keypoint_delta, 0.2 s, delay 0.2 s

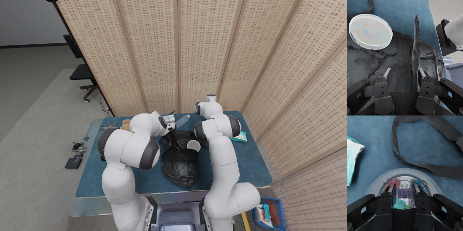R 290 1057 711, 5 93 -35, -99 0 -15, 30. L -4 955 488, 53 75 -38, -6 -42 -91, 44. Camera 1091, -3 77 64, 100 3 0

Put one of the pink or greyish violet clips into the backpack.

R501501500495500499504501500 L500500500500498496501501504
